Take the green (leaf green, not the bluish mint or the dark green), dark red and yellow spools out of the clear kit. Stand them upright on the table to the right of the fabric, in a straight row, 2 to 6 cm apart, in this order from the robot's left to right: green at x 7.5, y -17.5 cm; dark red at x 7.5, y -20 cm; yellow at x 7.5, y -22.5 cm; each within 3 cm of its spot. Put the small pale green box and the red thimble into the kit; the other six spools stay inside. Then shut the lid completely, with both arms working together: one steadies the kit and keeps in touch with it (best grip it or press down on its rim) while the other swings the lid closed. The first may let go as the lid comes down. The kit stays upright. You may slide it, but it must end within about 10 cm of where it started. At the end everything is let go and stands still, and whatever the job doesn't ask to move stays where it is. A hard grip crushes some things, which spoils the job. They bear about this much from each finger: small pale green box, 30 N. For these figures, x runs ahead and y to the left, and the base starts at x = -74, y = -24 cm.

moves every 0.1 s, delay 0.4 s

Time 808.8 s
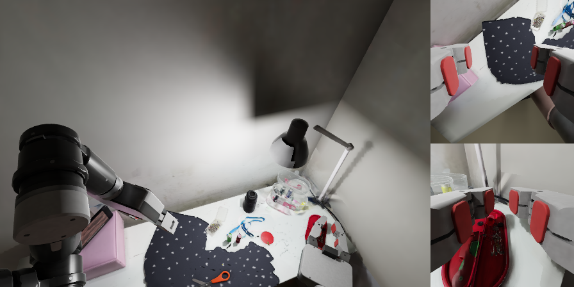C546 R611698334548519586587501451030e585625235 L455651314508598520593501463105e429604274 E500547

hold
hold
hold
hold
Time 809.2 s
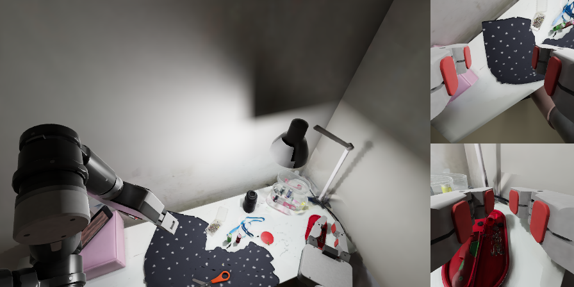C546 R611698334548519586587501451030e585625235 L455651314508598520593501463105e429604274 E500547

hold
hold
hold
hold
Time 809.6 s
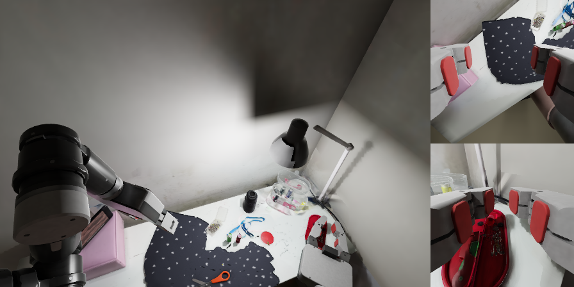C546 R611698334548519586587501451030e585625235 L455651314508598520593501463104e429604274 E500547

hold
hold
hold
hold
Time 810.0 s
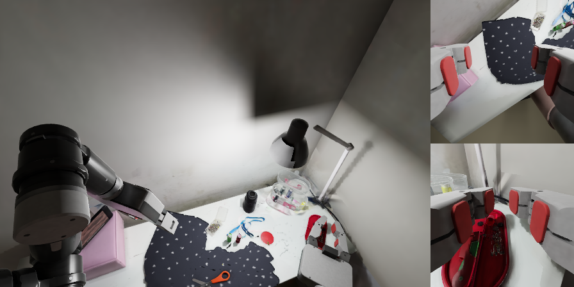C546 R611698334548519586587501451030e585625235 L455651314508598520593501463105e429604274 E500547

hold
hold
hold
hold
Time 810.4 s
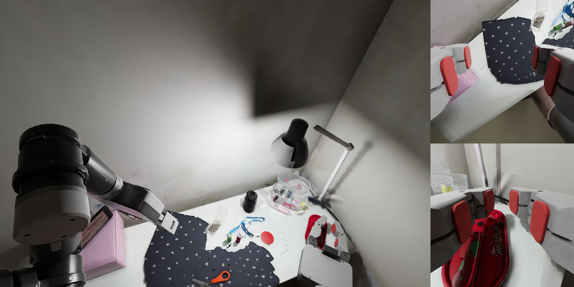C546 R611698334548519586587501451030e585625235 L455651314508598520593501463105e429604274 E500547

hold
hold
hold
hold
